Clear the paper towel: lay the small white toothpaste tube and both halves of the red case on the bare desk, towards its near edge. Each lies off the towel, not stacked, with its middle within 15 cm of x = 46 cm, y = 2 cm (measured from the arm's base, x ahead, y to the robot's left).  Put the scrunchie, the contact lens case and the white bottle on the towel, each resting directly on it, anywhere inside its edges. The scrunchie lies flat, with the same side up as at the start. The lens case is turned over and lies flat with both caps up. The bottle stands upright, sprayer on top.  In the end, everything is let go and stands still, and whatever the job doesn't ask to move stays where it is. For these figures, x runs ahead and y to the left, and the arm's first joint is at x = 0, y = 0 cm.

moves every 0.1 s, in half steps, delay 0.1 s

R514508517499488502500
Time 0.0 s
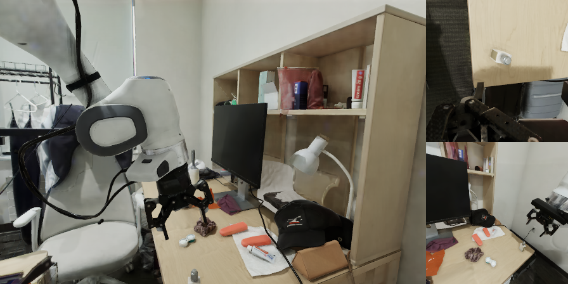C507 R486566359520597516590476536088e391434312

R531518534497476503500
R550528554495466505495
R565536567496458507495
R558532556496466507500
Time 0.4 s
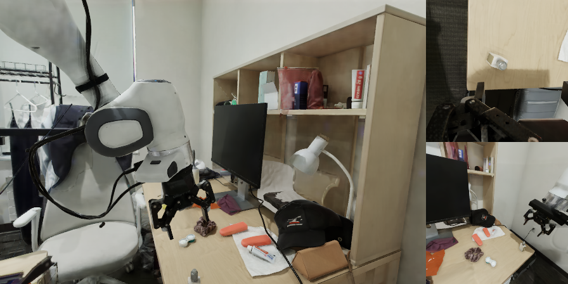C507 R489568363518597517585476546085e395434315

R563536559493464506500
R566536563491462506500
R554528553493468506500
R559530558494466508494
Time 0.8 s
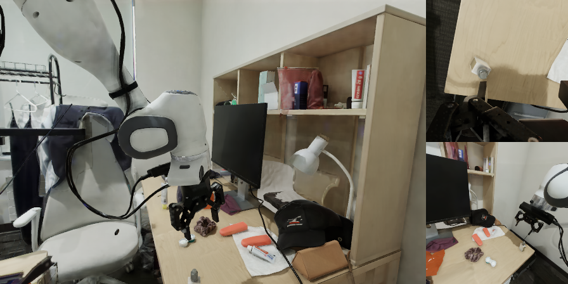C507 R497573372512598516575480564083e406437326

R560534564494460508494
R551526558497466507495
R556530565495464505500
R561534566495462505500
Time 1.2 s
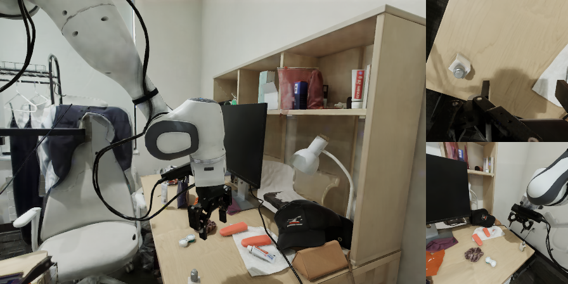C507 R503577378508599515564483575077e413441334

R552528556497468505500
R559532558495466505494
R562534561496462507494
R554528553497468507495
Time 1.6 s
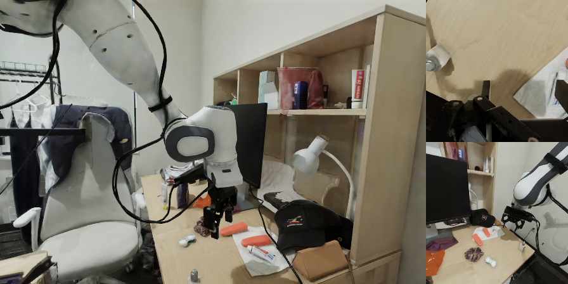C507 R509581386505599513550487586073e419446341

R561530558495464505500
R564532561495460503500
R555526551495466503500
R560530556493464504494
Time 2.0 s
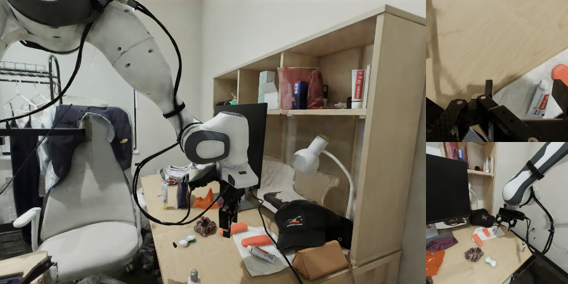C507 R516585394502599511535489593071e426453347

R565534559492460502494
R559528548492466502495
R562530553492464502500
R567532556492460502500
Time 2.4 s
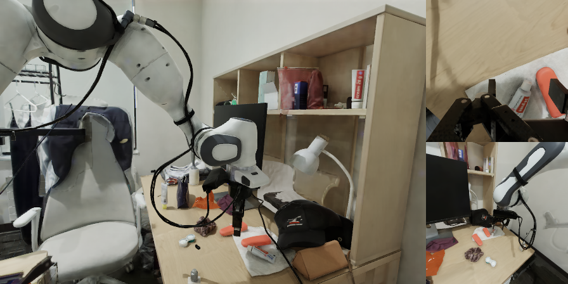C507 R522589402500600508518492598065e432461352

R559526550494466501500
R561528551494464501494
R559528550494464501494
R559526548494466501500
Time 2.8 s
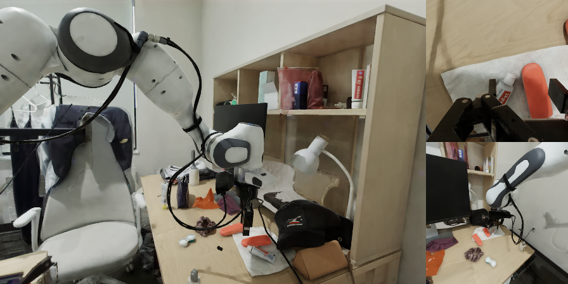C507 R529593409500600505501495600061e438469356

R548520536496476501500
R542518531496478501500
R537514526496480501500
R535510527496480501500
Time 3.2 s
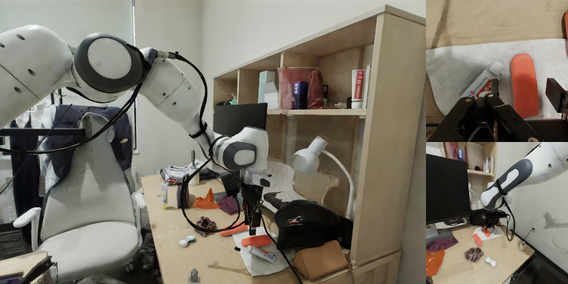C507 R534596415500600503489497599058e442477359

R532508523496482501500
R529508520496486501500
R527508518498486500500
R526508516498488500500
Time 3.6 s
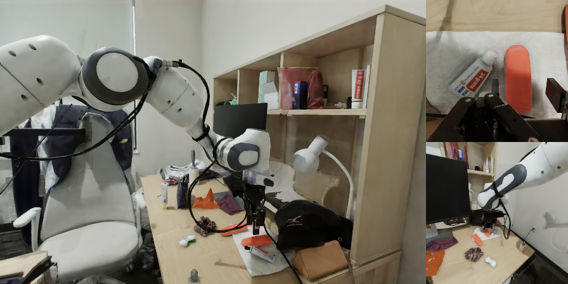C507 R537598418500600501481499598058e444483360

R524506515498488500500
R524504513498488500500
R518502508499492502500
R514500505499494502500
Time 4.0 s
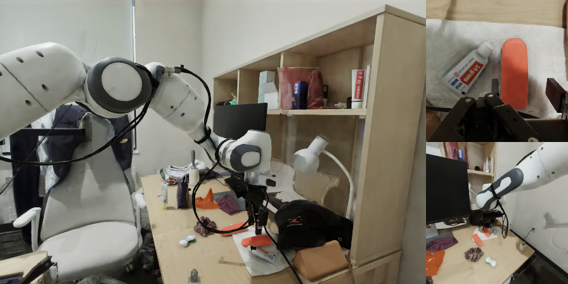C507 R539599420501600500477500597058e445486361

R511500502
R510498500
R508498500
R508496500
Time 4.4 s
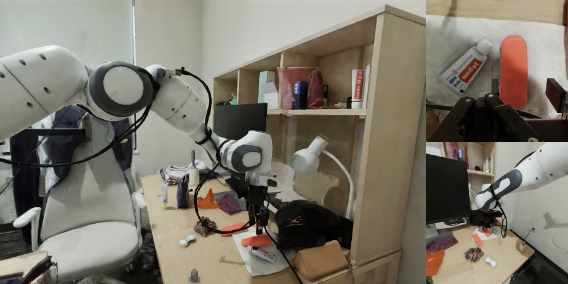C507 R540599420500600500476500597058e446488361

R506498501
R504498501
hold
hold
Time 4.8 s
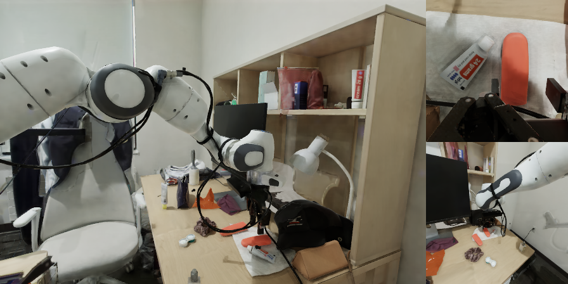C507 R541599420500600500475500597058e447489361

hold
hold
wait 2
R501518498500498500494
R505532497500498500494
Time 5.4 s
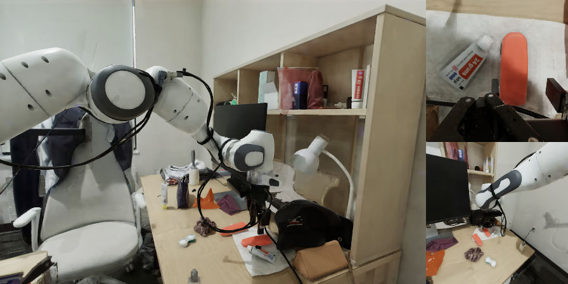C507 R541599420499600500475500597058e447490361

R507542496500498500495
R510536498
R511532502
R511526504
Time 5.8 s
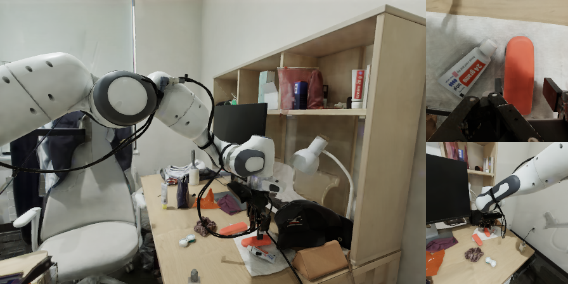C507 R541604419498600499474501597052e448492361

R512524505
R512522505
R512516505
R512516505503498495500
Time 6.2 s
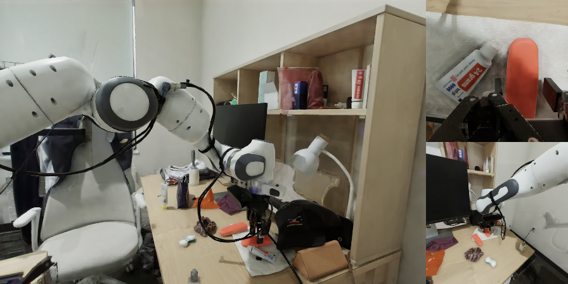C507 R541607419497600498474501597052e448495361

R512518507503498495500
R510520508503498495500
R510516508503500495500
R512512505505500495500
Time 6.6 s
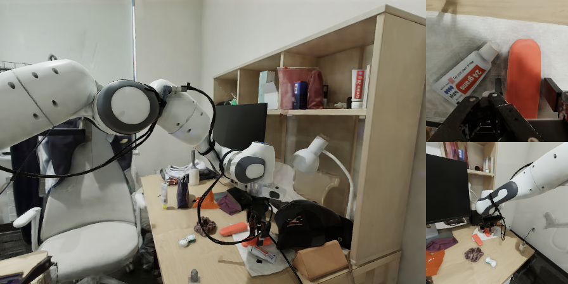C507 R540609419497600498473501596052e449496361

R512506505505500495500
R512502505503500495500
R510502506
R508502506
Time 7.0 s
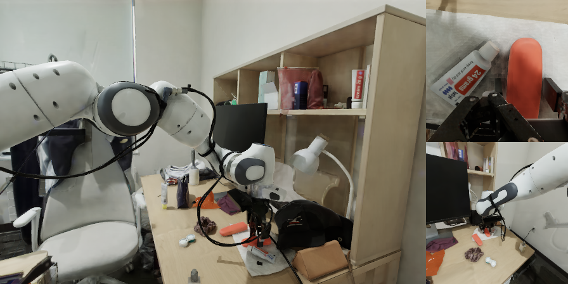C507 R541610419498600499473501596052e449497361

R507502504
R504502501
hold
hold
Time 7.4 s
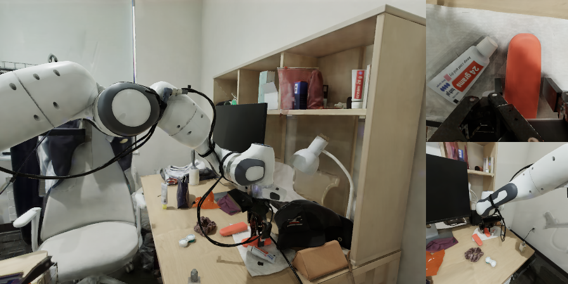C507 R542610420500600500473500596052e449497361

hold
hold
R498500499500500500460
R498500499500500500460
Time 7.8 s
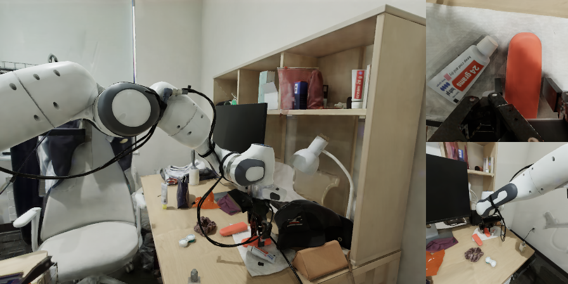C507 R542610420500600500473500596051e449497361

R498500499500500500460
R498500499500500500461
R498500499500500500462
R498500499500500500462
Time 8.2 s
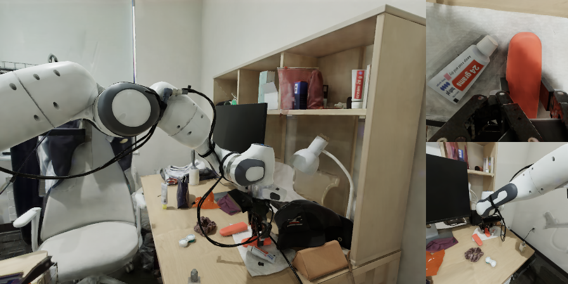C507 R542610420500600500473500596039e449497361

R498488499
R498474499
R498452499
R496432499
R493438496
R488454493
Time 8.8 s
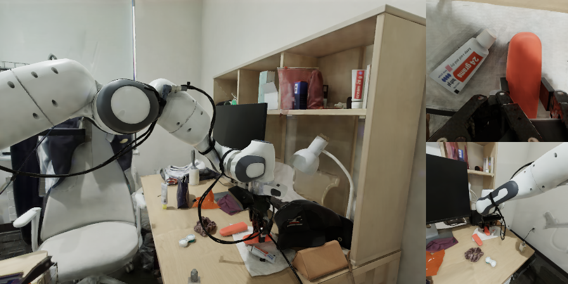C507 R544606421502600501473500596039e449495361

R483474490497500505490
R481486490497500507490
R483490490497500507490
R484490492497500507490
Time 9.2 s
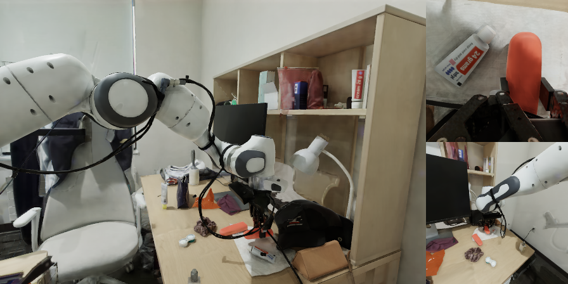C507 R544603421502600501473500596039e448493361

R488488495
R491488496
R496492499
hold
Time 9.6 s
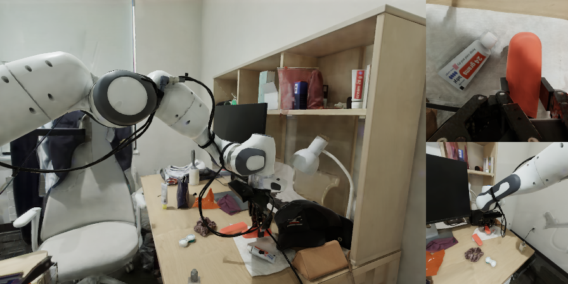C507 R542602420500600500473500596039e448492361

hold
hold
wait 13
R481502480500498498490
R461502458500494498490
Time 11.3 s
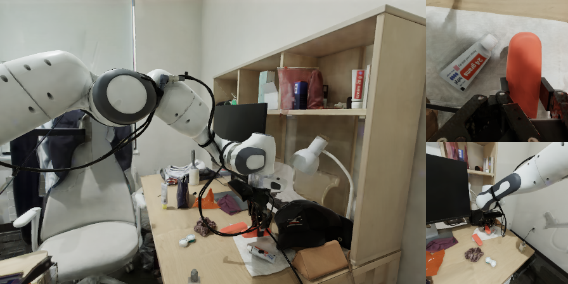C507 R542601419499600500473500596039e448490360

R451500448500492498490
R435490433500490500490
R424482423500490500490
R417480419500488500490
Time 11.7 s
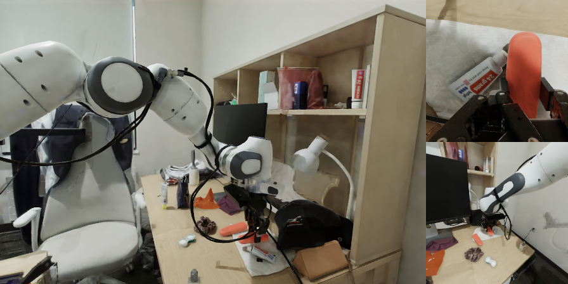C507 R537604414499600499469500595039e446484359

R410480414502488500490
R406480413501488498490
R406480413501488498490
R406484413500486498490
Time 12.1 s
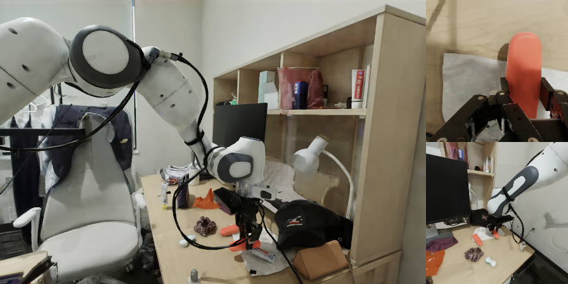C507 R528603403499600500464500593039e442473354

R408486413500486498490
R415488417500488498490
R436488437499490496490
R446496447501492496490
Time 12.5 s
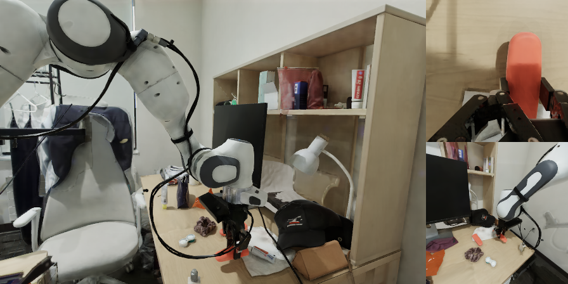C507 R517604393498600500458499591039e438464350

R455502455501492496490
R460508460501494496490
R467506465499494496490
R475508473
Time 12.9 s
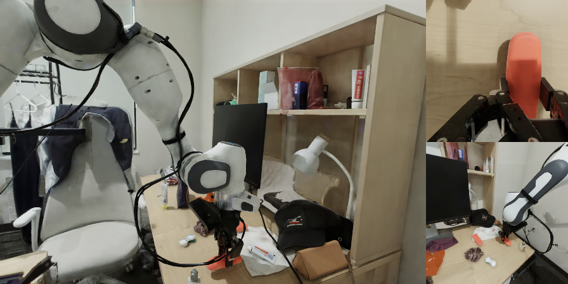C507 R511606387498600500455499590039e436461347

R483506479
R488506482
R490508484
R493504487
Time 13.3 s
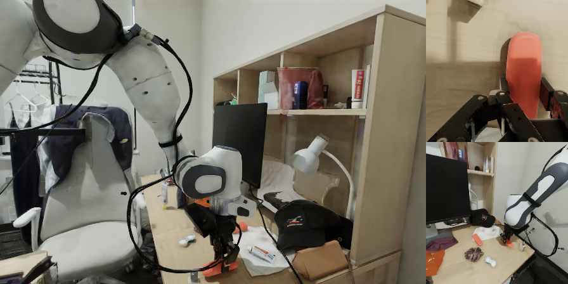C507 R508608385498600499454500589039e436461347

R495508489
R498510490
R500512492
R503510493
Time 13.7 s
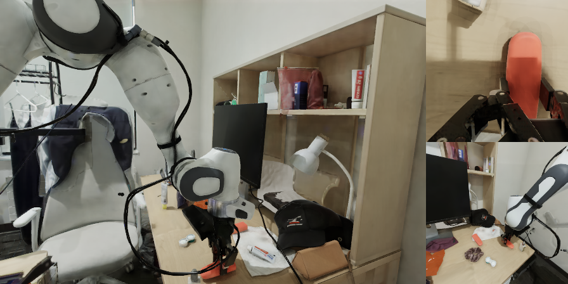C507 R507609384498600499454500589039e436461347

R503508493
R503506493
R504504493
R505502495
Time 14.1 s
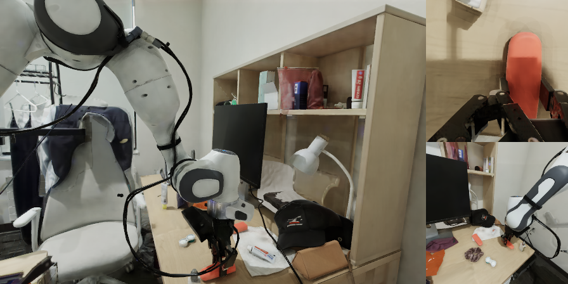C507 R507610384498600499454500589039e436461347

R505502495
R503502495
R499502496
hold
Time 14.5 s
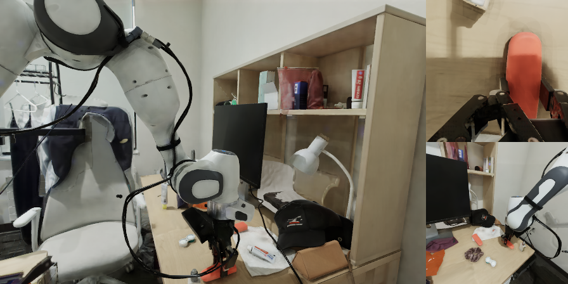C507 R508610384499600500454500589039e437461347

hold
hold
hold
hold
R500498500500500500518
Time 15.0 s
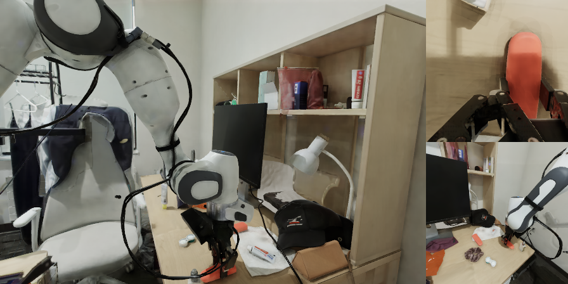C507 R507611383500600500453500588039e437461347

R500498500500500500518
R500496500500500500518
R500496500500500500511
R501470504
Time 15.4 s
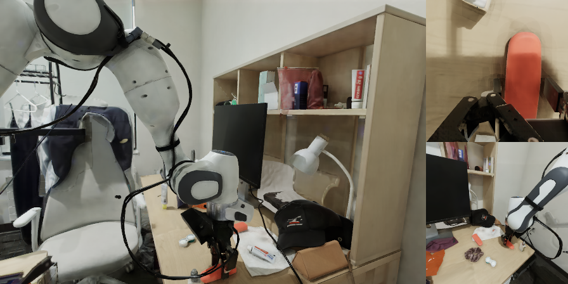C507 R507611383500600499453500588056e436461347

R502446508
R510420541
R512402569
R515420591
